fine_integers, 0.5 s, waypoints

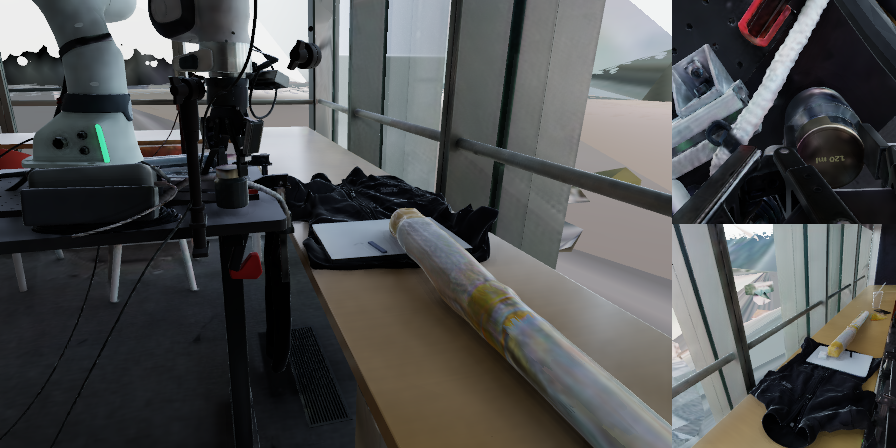R 253 -209 184, 0 -1 -100, 68 -74 1, 47. Camera 243 -1041 357, 23 92 -32, 97 -24 1
25304,-20924,18411,29151,11372,-58,4700

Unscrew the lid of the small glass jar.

24638,-20463,19066,29320,11386,-22,731
